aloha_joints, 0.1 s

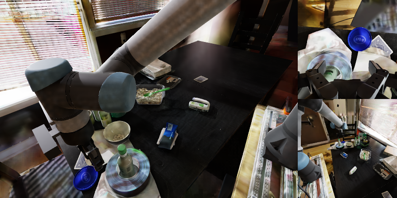R joints -152 -59 97 -128 -90 -55, 493 415 139, -1 0 -100, 99 -12 -1, 85. Camera 191 499 542, 50 -63 -60, -80 -60 -4
[-2.653, -1.023, 1.685, -2.229, -1.568, -0.957, 1.00]

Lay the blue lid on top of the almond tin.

[-2.616, -0.827, 1.489, -2.235, -1.567, -1.013, 1.00]
